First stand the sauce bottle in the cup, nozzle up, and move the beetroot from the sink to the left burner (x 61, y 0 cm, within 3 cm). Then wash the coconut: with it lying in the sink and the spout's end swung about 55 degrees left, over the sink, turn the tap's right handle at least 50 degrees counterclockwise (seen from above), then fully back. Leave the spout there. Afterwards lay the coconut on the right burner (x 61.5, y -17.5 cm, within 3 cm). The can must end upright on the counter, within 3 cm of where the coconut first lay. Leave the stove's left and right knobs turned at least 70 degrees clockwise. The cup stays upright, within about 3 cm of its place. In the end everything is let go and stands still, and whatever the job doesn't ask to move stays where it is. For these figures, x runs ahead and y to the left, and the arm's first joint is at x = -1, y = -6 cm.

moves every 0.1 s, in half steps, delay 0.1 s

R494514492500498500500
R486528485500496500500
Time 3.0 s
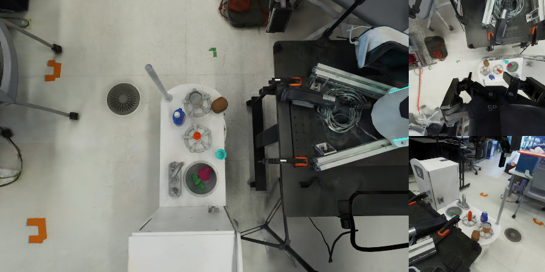C583 R535618335508600501492502400088e632504294

R477552473500492500500
R465570464501490502500
R460584457500488503500
R467564467498490501500
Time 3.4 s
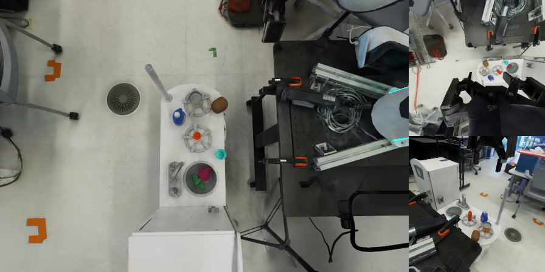C583 R533624332508600502495503400088e629505294

R466564468498492501500
R463564468497490502500
R457572460498490504500
R462560466498492504500
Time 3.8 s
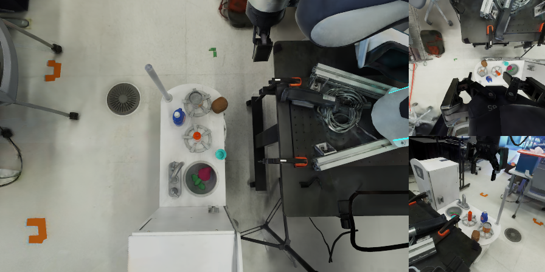C583 R529634327509600503501503400088e621507294

R462566463497490502500
R459568463497490502500
R455574461497488502500
R459560469497490502500
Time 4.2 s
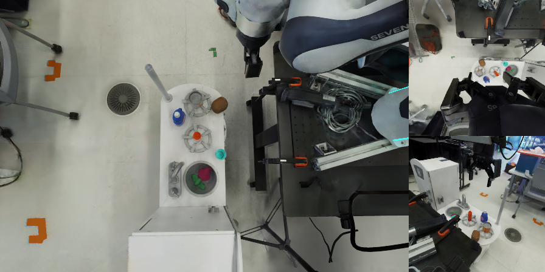C583 R525644321508600503506503400088e613509294

R456564468497490502500
R452568466498490504500
R448576462498490504500
R456562468497492502500
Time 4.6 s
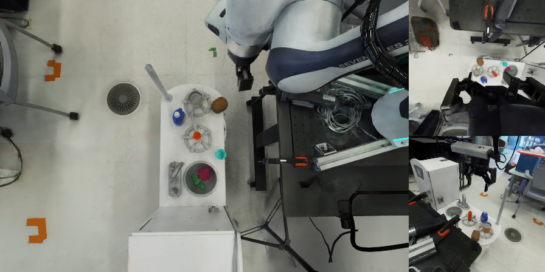C583 R521654316508600504511503401088e605513293

R455566467498490501500
R452568466497490502500
R447576463498488504500
R454564469497490502500
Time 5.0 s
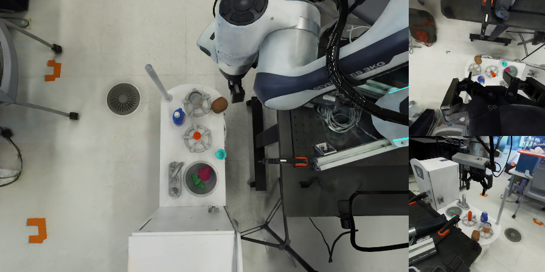C583 R517663311507600504516503401088e597518293

R455568467498490501500
R451572465498490501500
R447578460498488504500
R453564468498490504500
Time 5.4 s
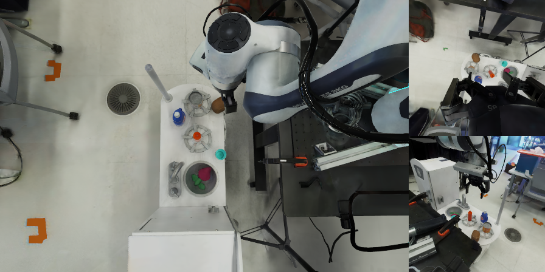C583 R512673306507600504521502402088e589524292

R453570468498490504500
R453572468500490503500
R449578463500488503500
R454566469500490503500
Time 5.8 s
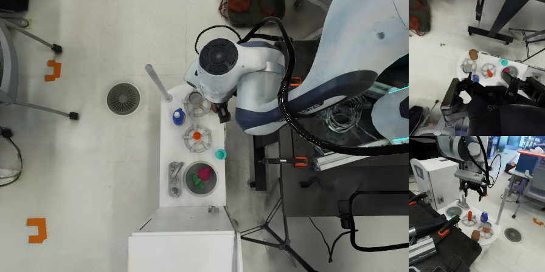C583 R508683301507600504526502403088e582532290

R453570468500490503500
R450572468500488503500
R448580464500486503500
R454566472500488503500
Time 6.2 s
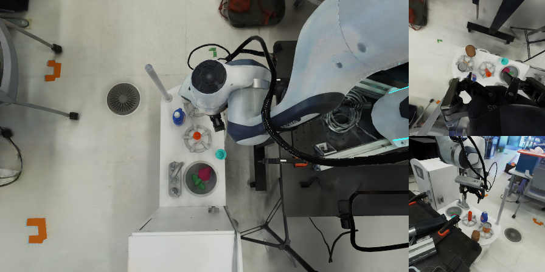C583 R504693295506600504531502405088e576540288

R453570471500488503500
R451574469500488503500
R446580466501486504500
R453568471501488504500
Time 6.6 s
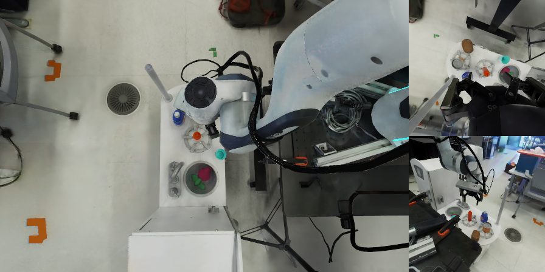C583 R499702290506600503535501406088e570549287

R454568472502488503500
R456564475502488503500
R457558477502488503500
R461552479501490502500
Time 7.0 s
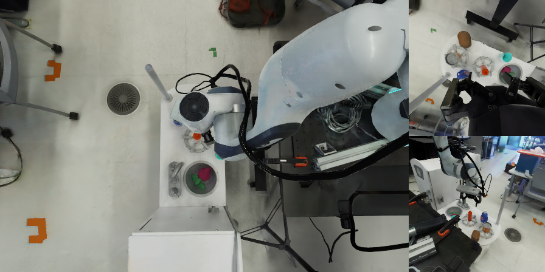C583 R495712286506600504539501408088e567558284

R464546482500490503500
R470536487501492502500
R473530491501494502500
R477524493501494502500
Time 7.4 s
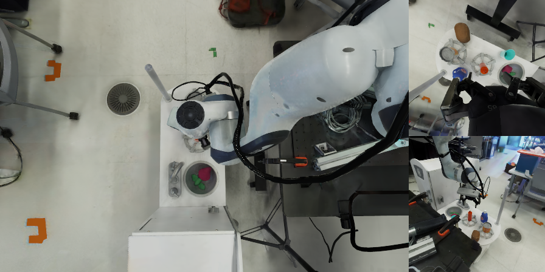C583 R492718283505600504542501409088e564564283

R480520493501494502500
R481520492501494502500
R481520492500494500500
R482518493502494499500
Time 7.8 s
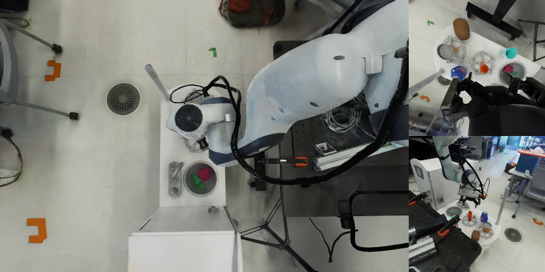C583 R490720282504600504543501410088e564568283

R486514495
R489510498
R493504500
R494502502
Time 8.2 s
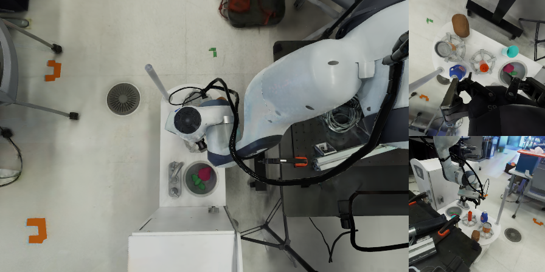C583 R489722281504600503544501410088e563570282

R497500502
R497500502
R497502502
hold
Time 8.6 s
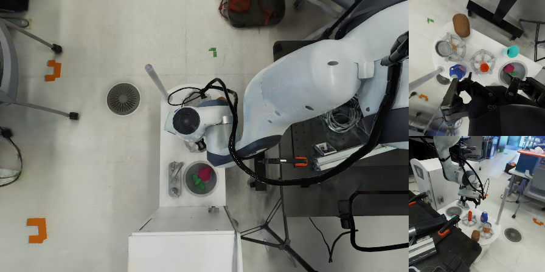C583 R489722281504600504545502411088e563570282

hold
hold
hold
hold
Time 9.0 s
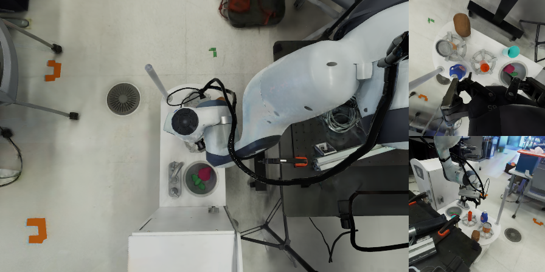C583 R488723281505600505546502411088e563571282

hold
R500508500
R498520501
R496550501497500502500
R494576502
R492570503
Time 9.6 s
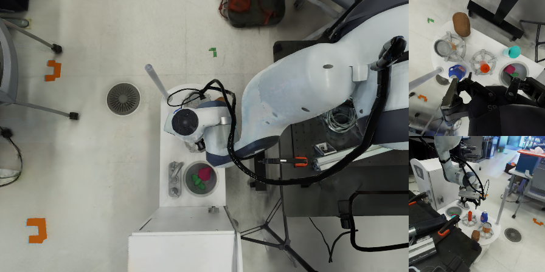C583 R489726281505600505546502411088e563574282

R488570501495500504500
R483566501495500506500
R482552499495500506500
R482540499495500506500
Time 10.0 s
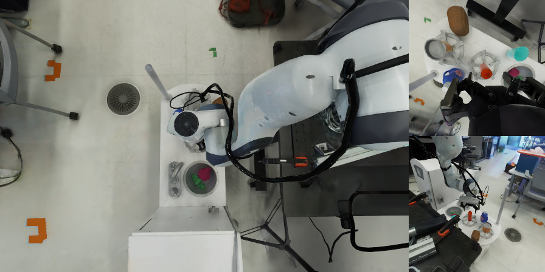C583 R490735281506600504546501411088e562582283

R483528498495500506500
R483516498496500505500
R489510498496500505500
R493506498496500505500
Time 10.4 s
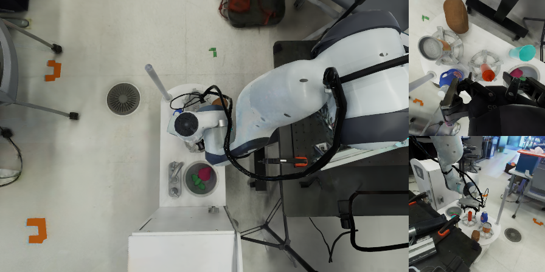C583 R489739282506600504546501411088e562587283

R496506498496500505460
R496504498496500505460
R496504498496500505460
R496502498496500505460
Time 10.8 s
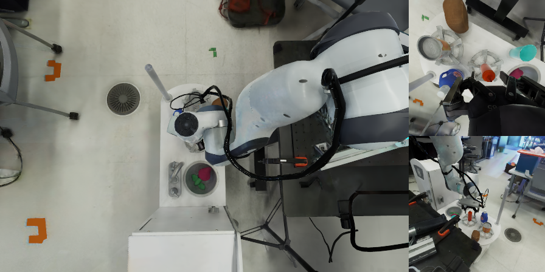C583 R489740282506600504546501411069e562588283

R495502496496500505460
R496502498497500502460
R500502500497500502460
R502500499498500501466
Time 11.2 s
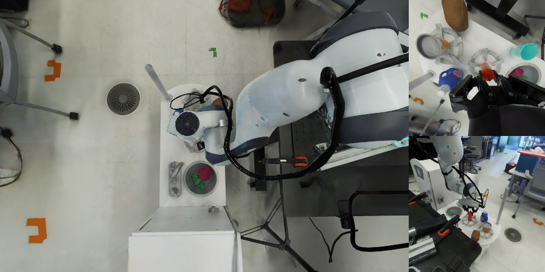C583 R488740281504600503546501411034e562588284

R502500499498500501468
R504500499500500500468
R504500499500500500468
R506500498
R504500499
R504500499
R504500499
R506486498
R506472498
R508432497
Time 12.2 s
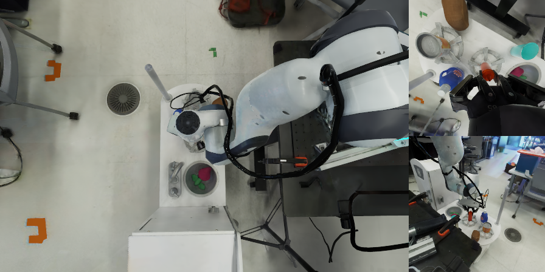C583 R488740281503600502546501411033e562587284

R512392496
R539374478500496497490
R569370458501492494490
R594398446502490493490
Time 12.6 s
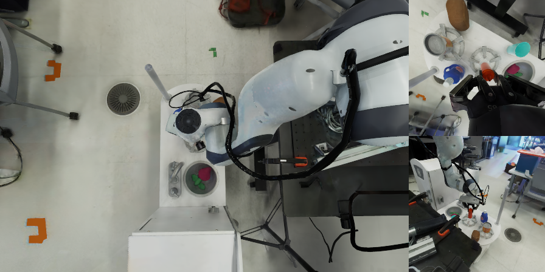C583 R487731280501600501546500411033e562579284

R608428441504488495490
R607452446506488495490
R582466465505492496490
R569470475505496496490
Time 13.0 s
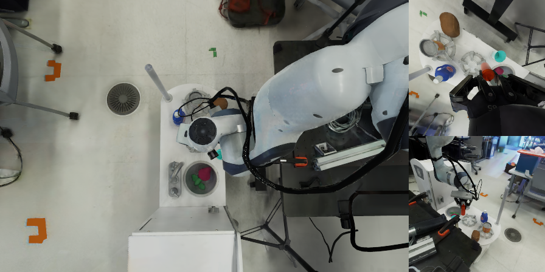C583 R500723270503600500552499415033e564566280

R555470483506498498490
R549470485506498498490
R544472485506498498490
R536472485507500500490
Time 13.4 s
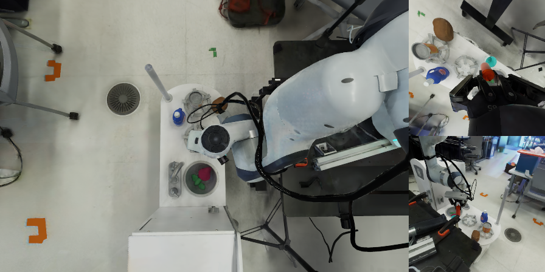C583 R508722266504600500556498417033e566562277

R530474490506500501490
R522474496506502501490
R517478499507502500490
R516482501507502500490
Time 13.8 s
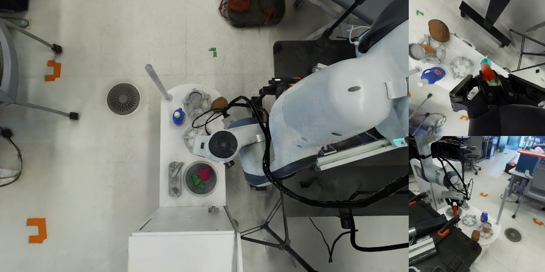C583 R511722262504600500557498418033e566560276

R516486501507502500490
R516490501507502500490
R511488504506504501490
R505486506506504501490
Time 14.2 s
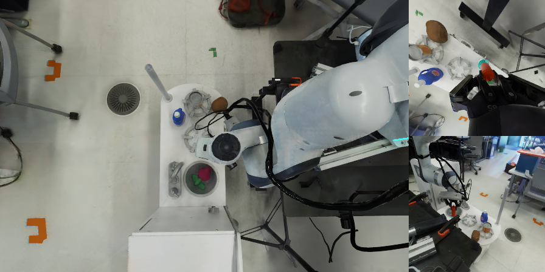C583 R514722261505600500558497419033e567560275

R500484510506504501490
R500484510506504501490
R500484510506504501490
R500484510506504501490
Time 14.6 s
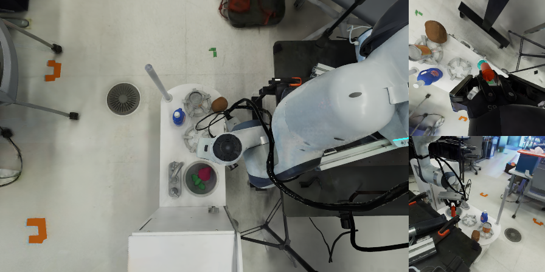C583 R514722261505600500558497419033e567560274

R500484510506504501490
R500486507506502501490
R501490504
R503496500
